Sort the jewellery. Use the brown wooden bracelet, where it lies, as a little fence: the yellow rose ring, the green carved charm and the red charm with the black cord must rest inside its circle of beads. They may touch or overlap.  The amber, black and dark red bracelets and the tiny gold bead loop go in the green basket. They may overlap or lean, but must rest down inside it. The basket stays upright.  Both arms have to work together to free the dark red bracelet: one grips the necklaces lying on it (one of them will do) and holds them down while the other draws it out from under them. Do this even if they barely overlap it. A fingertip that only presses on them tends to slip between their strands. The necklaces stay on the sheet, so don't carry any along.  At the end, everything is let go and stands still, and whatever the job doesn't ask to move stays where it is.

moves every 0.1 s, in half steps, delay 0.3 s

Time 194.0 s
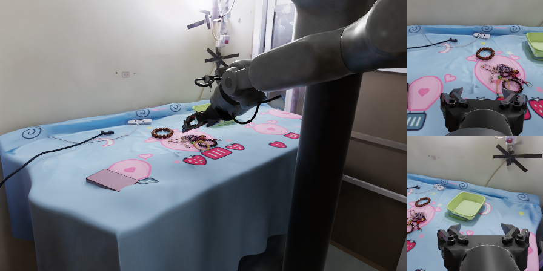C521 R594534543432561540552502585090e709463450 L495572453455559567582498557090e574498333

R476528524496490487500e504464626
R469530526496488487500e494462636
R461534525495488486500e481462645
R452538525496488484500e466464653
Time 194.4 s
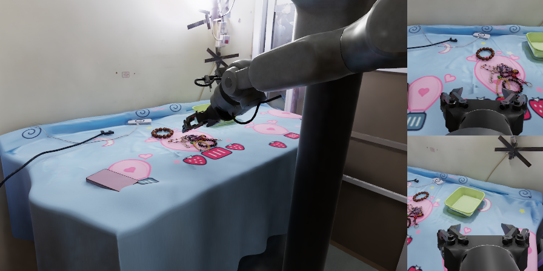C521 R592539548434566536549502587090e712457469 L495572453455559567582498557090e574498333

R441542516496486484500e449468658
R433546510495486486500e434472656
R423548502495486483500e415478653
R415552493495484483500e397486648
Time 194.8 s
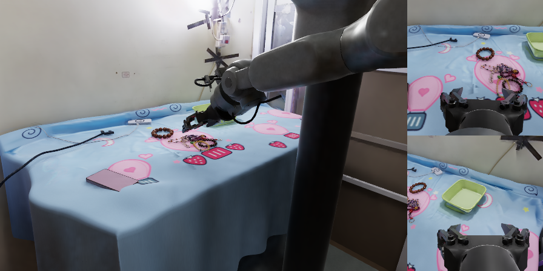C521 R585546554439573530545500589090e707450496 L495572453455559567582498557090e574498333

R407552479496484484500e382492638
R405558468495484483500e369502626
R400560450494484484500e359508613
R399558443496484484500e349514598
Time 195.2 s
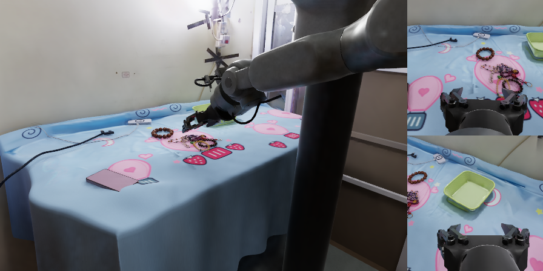C521 R572555555445580524539499592090e691446524 L495572453455559567582498557090e574498333

R401558428496484484500e345522580
R400554415495484486500e343528563
R406552404495484486500e344532546
R414548397496484487500e349534530
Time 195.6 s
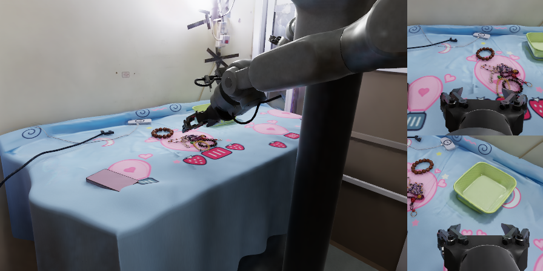C521 R554567547453587517531498595090e665448544 L495572453455559567582498557090e574498333

R421544390496484487500e355536516
R430540388498486489500e364536503
R440534390496486490500e377536493
R449528392496488493500e390532487
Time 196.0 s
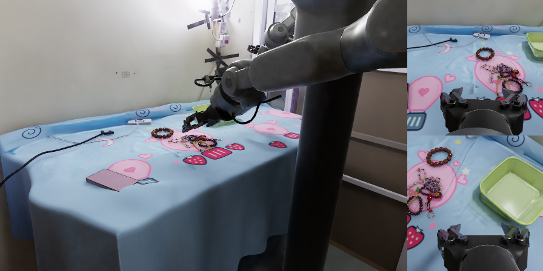C521 R538576530461592511523498597090e636454553 L495572453455559567582498557090e574498333

R457522406498490491500e405528482
R465516415499490493500e419524479
R472512431499492496500e437520482
R484508447497494497500e457514485
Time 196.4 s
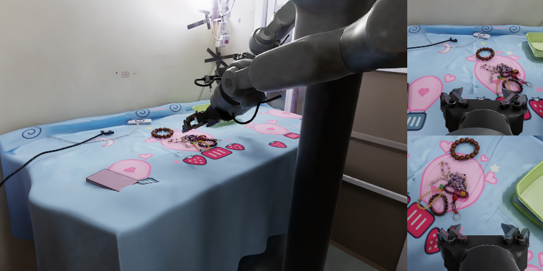C521 R528583510468594506516499599090e614460552 L495572453455559567582498557090e574498333

R490504468e475508490
R495502488e487504495
R497502497
hold
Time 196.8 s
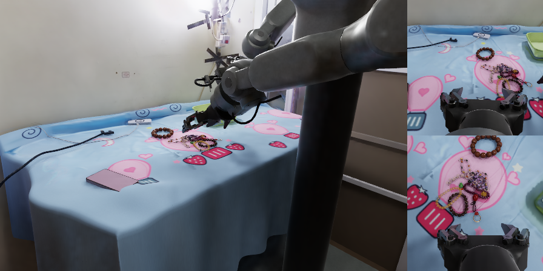C521 R524585498471595504512500599090e603463549 L495572453455559567582498557090e574498333

hold
hold
R496510498500500500460
R493520498500500500460
R493528498501500499460
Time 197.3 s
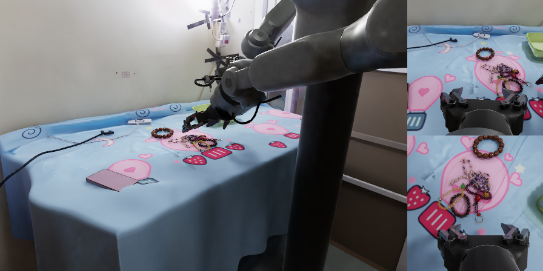C521 R523585497470595504511500599090e601464549 L495572453455559567582498557090e574498333

R494530500501500499470
R493528498500498500482
R493528498499498499491
R494526500
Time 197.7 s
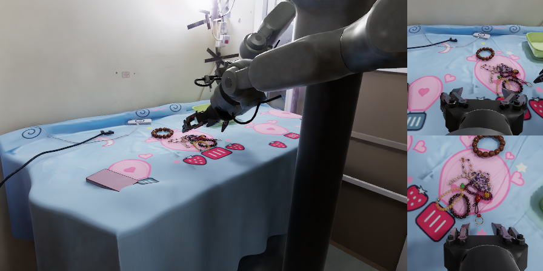C521 R522589497471595504512499599044e600466548 L495572453455559567582498557090e574498333

R494524500
R497518500
R497516500
R497514500
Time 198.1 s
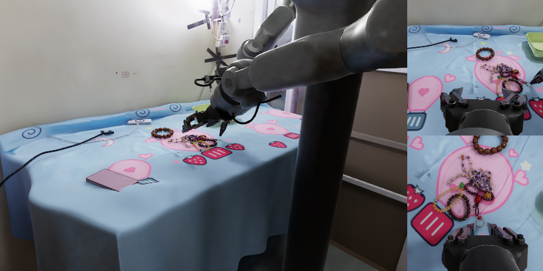C521 R520594497471596504511500599031e597468546 L495572453455559567582498557090e574498333

R499512499
R497512500
R497514500
R499510501
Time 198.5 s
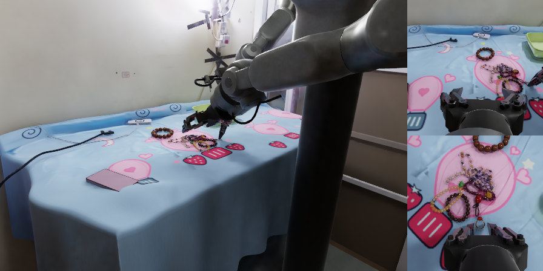C521 R519597497471596504511500599031e596470545 L495572453455559567582498557090e574498333

R501508499
R500508500
R501506499
R503506500
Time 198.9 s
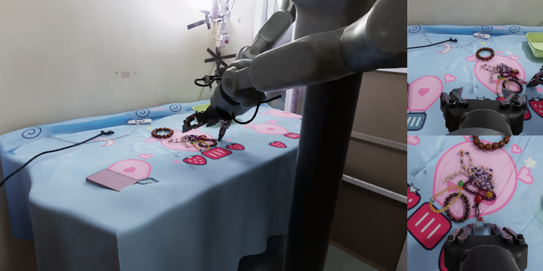C521 R519599498471596504511500599031e596471545 L495572453455559567582498557090e574498333

R504506499
R506506500
R506506500
R506506500
R506506500
R506506500
R506506500
R506506500
R506506500
R506506500
R506506500
R504506502
R503506500
R503506500500502500494
R504506502500500500494
R507506502501500499488
R507504505501500499488
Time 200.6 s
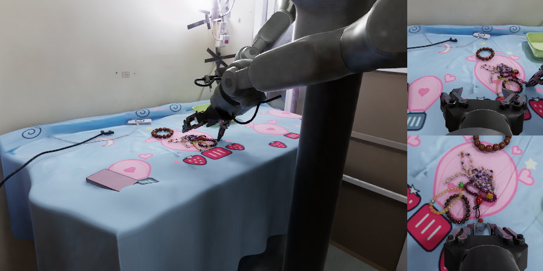C521 R518599497470595504511500599029e595471544 L495572453455559567582498557090e574498333

R506504503501500499488
R506504503501500499490
R506504503501500499490
R506502503500500500491
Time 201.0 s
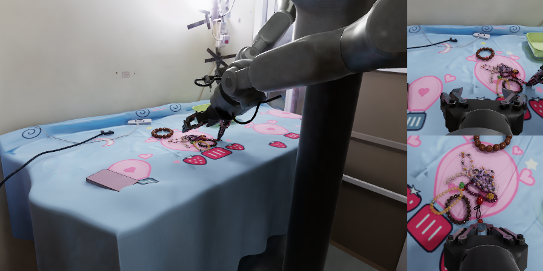C521 R518599497470595504511500599017e595472544 L495572453455559567582498557090e574498333

R506502503500500500504
R506502503
R504484502
R504466502
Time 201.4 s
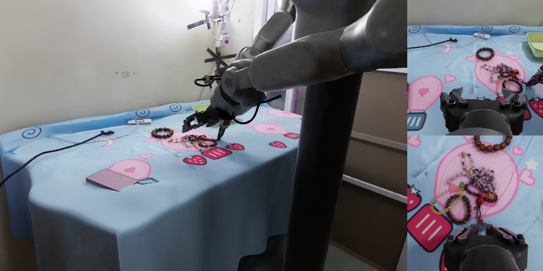C521 R518599497470595504511500599017e595472544 L495572453455559567582498557090e574498333

R497442500
R489426500
R486446499
R486474499
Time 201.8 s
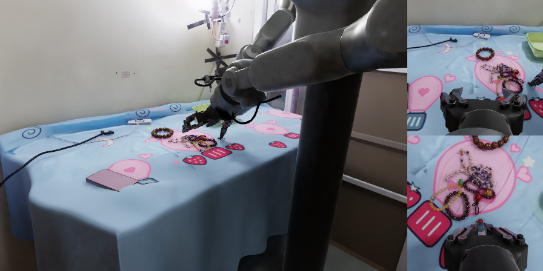C521 R521596498472596504511499599017e597470545 L495572453455559567582498557090e574498333

R492490497
R493492495
R493492495
R493492495
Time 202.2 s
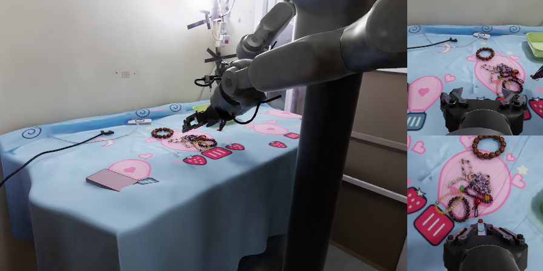C521 R520589498471596504511499599017e598466547 L495572453455559567582498557090e574498333

R493494498
R494496500
R497498500
hold
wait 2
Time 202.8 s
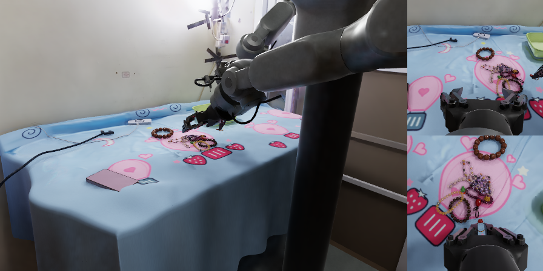C521 R519589498471596504511499599017e598465547 L495572453455559567582498557090e574497333

R499484520
R500470541
R497462562 Le477496486
R497464565 Le471494483
R497468568e518448514
R497470571e514444512
R499476579
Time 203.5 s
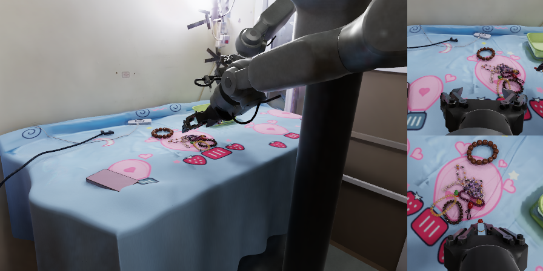C521 R519583505471596503510500599017e602460549 L495572453455559567582498557090e572497332

R501482581 Le476496489
R502488579 Le474494486
R502490579e506456503
R502494579e496454501
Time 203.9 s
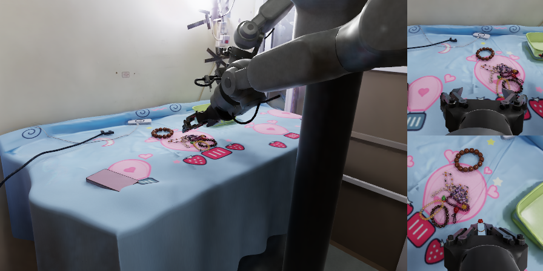C521 R518578517470595503510500599017e606451552 L495572453455559567582498557090e571497331

R501496584
R498498581
R502500579
R502500579e489470497
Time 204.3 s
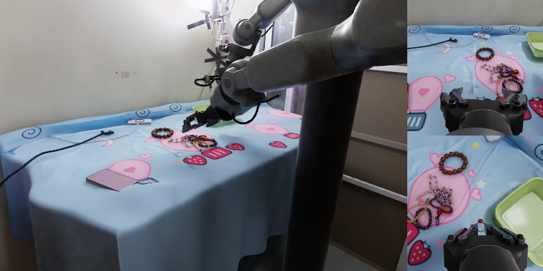C521 R518576531470595503510501599017e608444552 L495572453455559567582498557090e568496330

R502502579e482466495 Le486498494
R501500581 Le486498494
R499498579
R502504577
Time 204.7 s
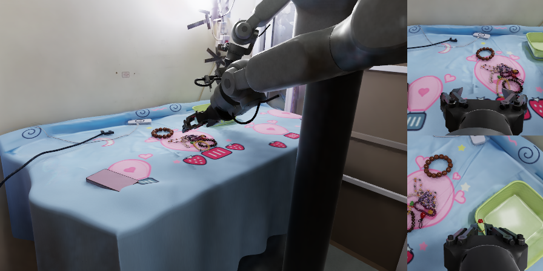C521 R518576544470595502511501599017e608441553 L495572453455559567582498557090e568496330

R502510579e475490493
R503532565e464502490 L505510526492494491460
R503548554 L511520550482490484460
R503564527 L512510576482488481460
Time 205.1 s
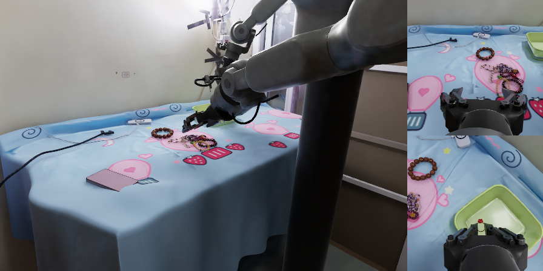C521 R517575559470595503511501599017e606439552 L495572453455559567582498557090e566497331

R508574512 L511510574482488481463e388578559
R506574497 L511512577482488481475e286560544
R504568496 L511524568475492482487e262550569
R503554497 L517528572474492480500e313548609
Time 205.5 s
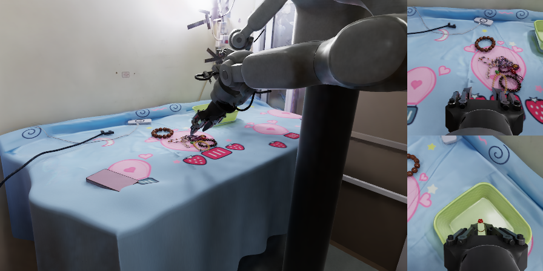C521 R517584568470595504511500599017e601443551 L498576462458572556577496564043e563509342

R504542499e476526489 L511526571472490482500e367544630
R503524500500500497514e482512492 L507522572477490483500
R503512500500500497509 L508522571478490482500
R500490500500500500506 L510526567477488481500e463522631
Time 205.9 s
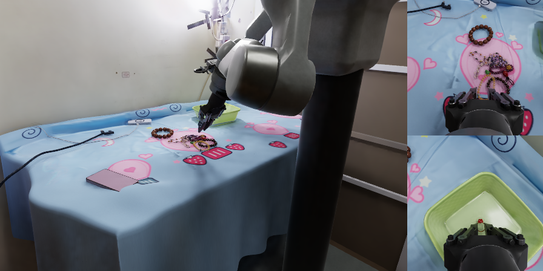C521 R517595567470595504511500599017e597450549 L501581475466585540570495571025e529519356

R501474499 L504524567478488482500
R500454500 L506524563478488482500
R500446503 L508524556478488482500e342428618
R498462504 L472514529485494498500e385438576
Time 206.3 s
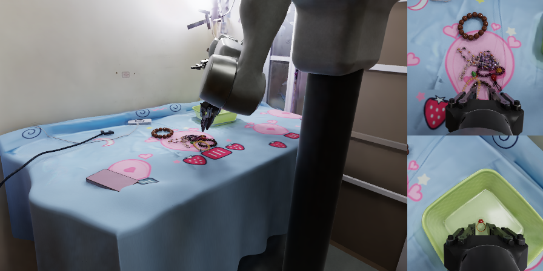C521 R518596567471596503511500599026e596450549 L504585488476594523563497577025e516524383

R498466504 L483508508493500504500
R501468501e499466499 L496508493
R500464503e497464497 L497502494e466476507
R501476504 L496502498e456468508
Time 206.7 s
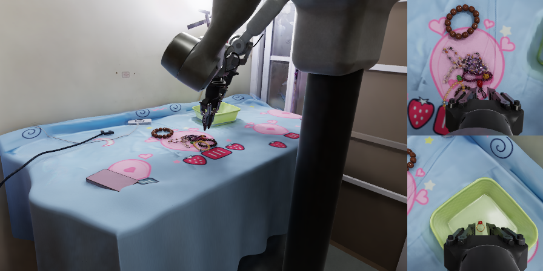C521 R517587567471595503511500599026e599444550 L506588498484598512558499582025e498517402

R500482500 L490500498
R504486499 L497502497
R504484502 L499502496e466470507
R506486503 Le454462512
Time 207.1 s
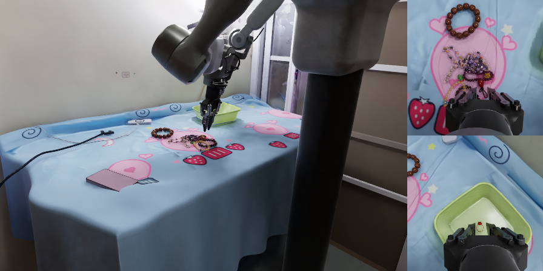C521 R517582567470595504511500599026e599439550 L505589498484598511558500581025e493513404

R506488503e493480495 L489498500
R504488502e489480494
R501488501 L503502497e470472509
R499492499 L503502497e470470509
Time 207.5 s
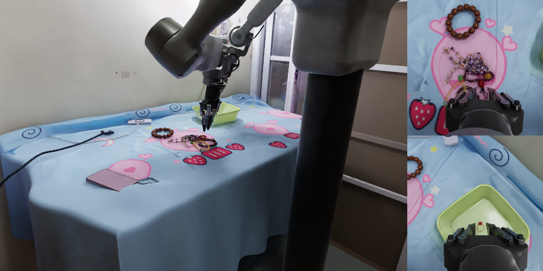C521 R517578567470595503511500599026e600436550 L505589498483598511558501581025e489510405

L493498498
hold
hold
hold
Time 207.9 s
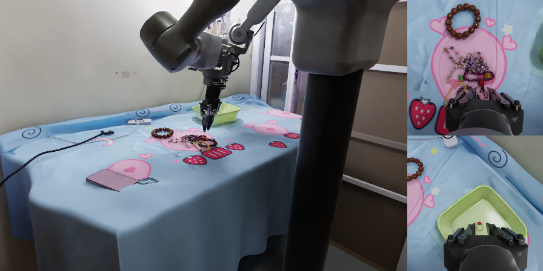C521 R517576567470595504511500599026e599434549 L505589498484598511558501581025e486507406

hold
hold
hold
hold
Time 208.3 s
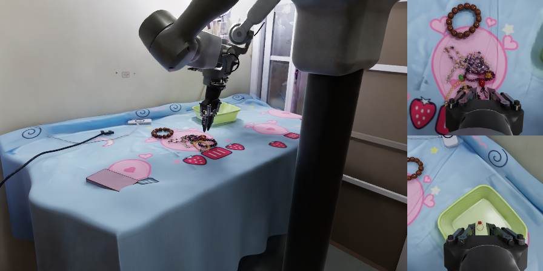C521 R518577567470595504511500599026e599434549 L505589497484598510558501581025e486506406

hold
L497516503501498499500
L496530504501496499500
L490540498497494500500
L494540500e496494517
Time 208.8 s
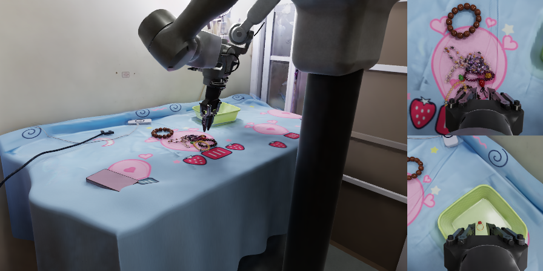C521 R518577567471595504511500599026e599434549 L505589498484598511558500581025e486506406

L494532503499496501500e491490517
L490524501
L497516503
L499512501
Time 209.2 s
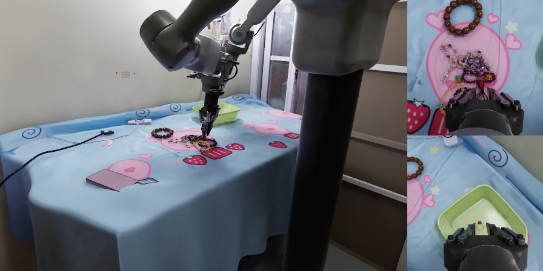C521 R518577567471595504511500599026e599434549 L504596498484598510556500583025e486506407

L500508500500500500494
L499508499500500500494e488486508
L499506499500500500488e488486508
L496506496499500501489
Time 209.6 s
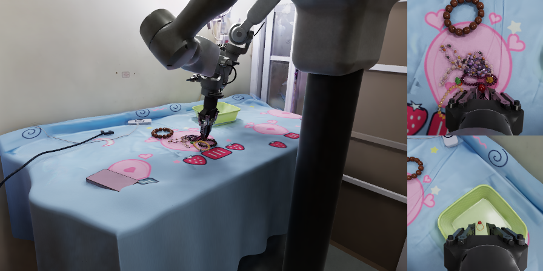C521 R518577567471595504511500599026e599434549 L504598499484598510555500584024e485506409

L497506494497500500490
L497504494497500500492
L496504496499500501495
L496504496499500501495
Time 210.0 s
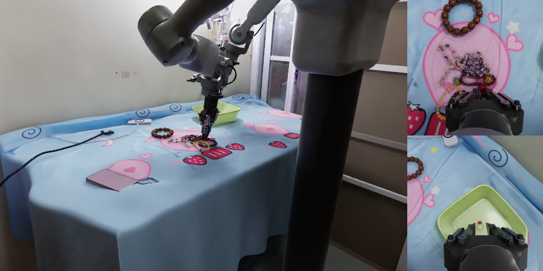C521 R518577567471595504511500599026e599434549 L504599499484598511555500583014e484504410

L497486494499500501504
L497468494
L503444503
L504428513
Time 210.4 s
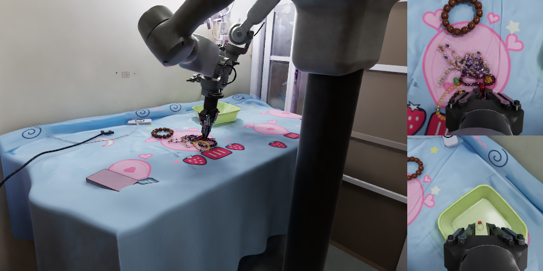C521 R518577567471595504511500599026e599434549 L504599499484598510555500583013e484504410

L504450513e479474506
L502478509e486482505
L503494503
L504496504
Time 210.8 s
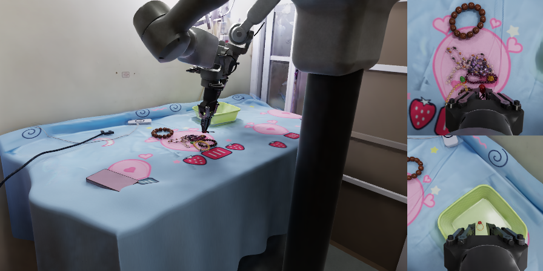C521 R518577567471595504511500599026e599434549 L503590498483598509555502584013e482502409

L504496504
L504496504
L504496504
L503498503
hold
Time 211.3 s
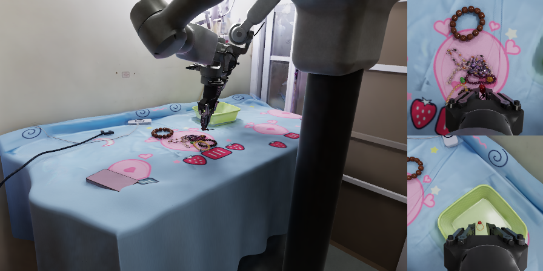C521 R518577567471595504511500599026e599434549 L503588498483598509555501584013e480500409

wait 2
R498500474500494503500 L476500509
R497500446500490506500 L451498518
R499500428498488507500 L428498522
R500500426498486507500 L424498521
R499498428497486508500 L424500521e479468516
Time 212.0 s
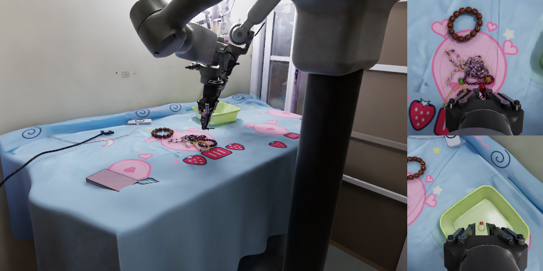C521 R517577564469595503509499600026e599433549 L502588500484598510556500583014e480499410

R498498426497486508500 L424500521e478466517
R499498428498486507500 L421498521
R498500426498486507500 L424500518
R498500426497486508500 L428500520
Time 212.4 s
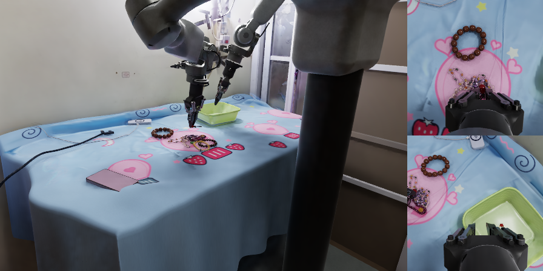C521 R517577550464593499499501600026e600432550 L489587505485598511556500583014e477495412

R496502425497486508500 L428500522
R499508422497486506500 L428498522
R499510422497486506500 L425498522e492470529
R496510422497486508500 L428508522e493472534
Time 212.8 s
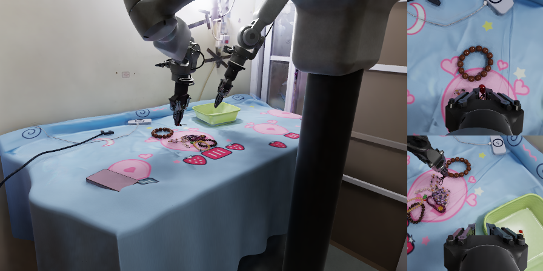C521 R516577536459591495489501599026e600432550 L475587509484598510556500583014e475490416

R496510422497486508500 L430520518
R498514421497486506500 L454540507
R498514421497486506500 L473552497
R498516421497486508500 L492550494
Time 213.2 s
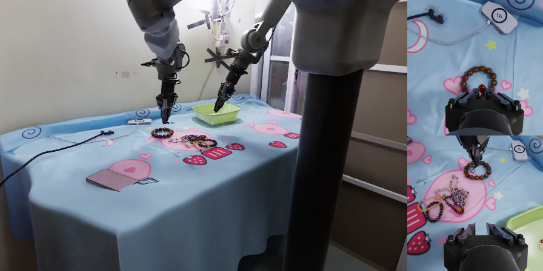C521 R516578522455589490480501598026e598434549 L463588514484598511556500583014e474487421

R499518422497486508500 L498542491e508498517
R499520422497486506500 L496522496499498499514e499488514
R499518422497486506500 L490506495499498501508
R496518422497486508500 L490488498500498503505
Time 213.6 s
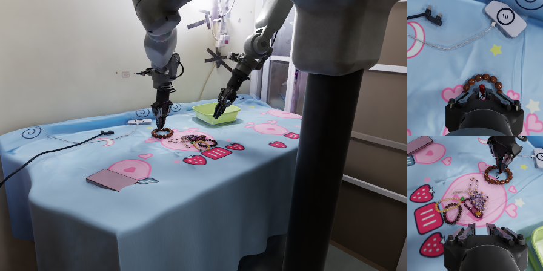C521 R515581508452586484471501596026e595439548 L459596515484598511555500583014e476488426

R499518422497486508500 L497476497
R502514449497490503500 L499480499
R500512456497492503500e499528499 L497474503e484474501
R495510459498492504500e501532499 L499470499e483468499
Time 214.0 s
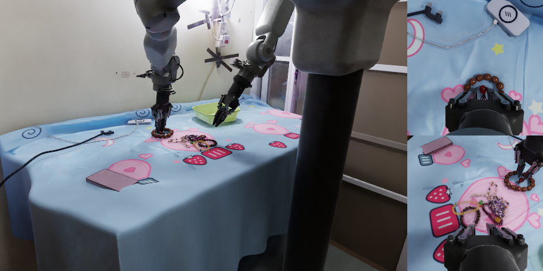C521 R514584494449583479462500592026e590444547 L458597514484598510555501584022e476486427

R498512456498494504500 L492466500
R497508473 L496482498
R498504474499496501500 L500486497
R497504476498496504500 L499486496
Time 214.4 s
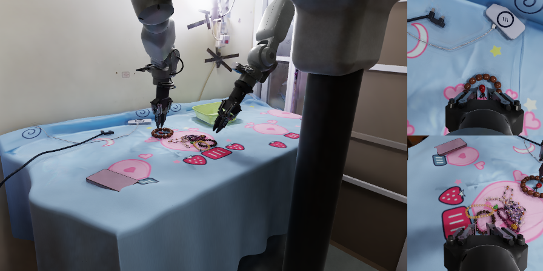C521 R514587485449582475456500590026e589449546 L458591515484598510554500584022e473482426

R495504477498496504500e507522502 L496484498e490478501
R499506482e511522503 L497486500e490476504
R498504486499498501500 L494488500
R498504489 L497490497
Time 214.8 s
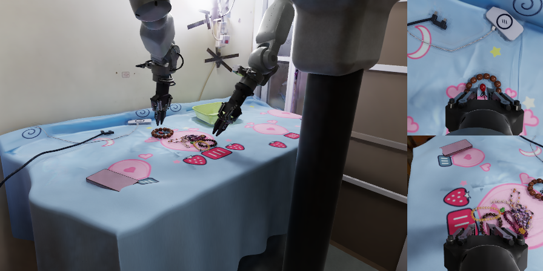C521 R514588480448581473453500589026e587452545 L458588514484598510555500584022e472480425

R498504489500498503500 L497490497
R496502487 L496490498
R498502491e510512502 L496494498e496486504
R496500496e511510503 L499498499e496488504
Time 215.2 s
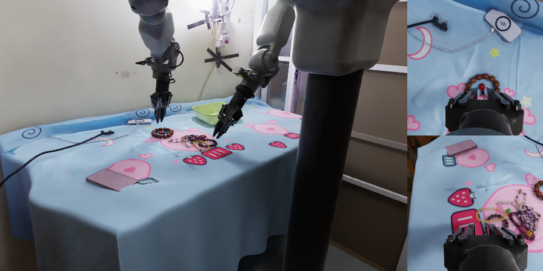C521 R514589477448580472452500588026e588455545 L458586515484598510555500584022e471477426

L496500498
hold
hold
hold
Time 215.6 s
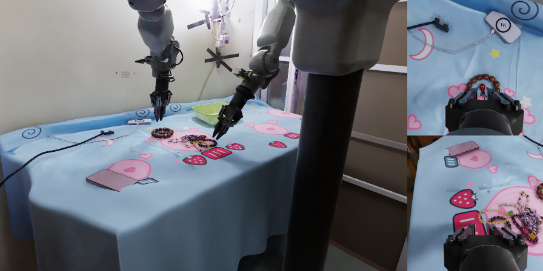C521 R514589475447580471451499587026e588457545 L458585515483598510554500584022e470475426

R486514491500500500495
R472528482500500500495
R466536474
R467538473500502500500e488554481
R474534478e498550486
R481526482
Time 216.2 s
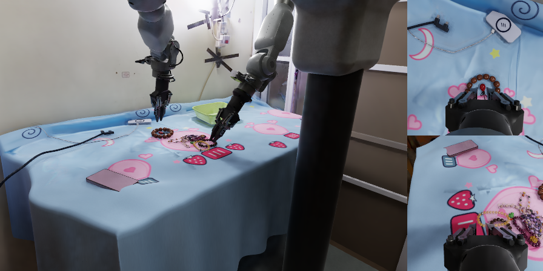C521 R511592474447580472452499588021e587460543 L458585515483598510555501584022e470475426

R486516491
R490510493
R495506494e515522502
R495506494e521524502
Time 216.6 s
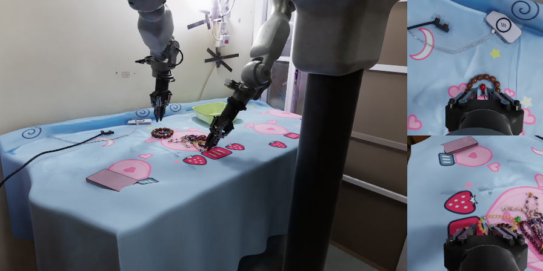C521 R506598471447580472453499588021e585468541 L458585515483598510554501584022e470475426

R499506499497502500479
R501506501499500499479
R503504503500500500488
R503504503501500499491
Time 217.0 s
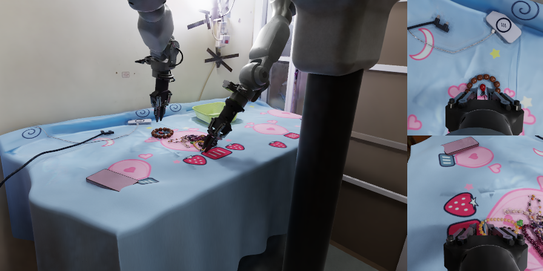C521 R504599470446580472452499588017e586471540 L458585515483598510554501584022e470475426

R503504503501500499491
R503504503501500499491
R503484503
R503468503
R499444501
R496430501e523464522
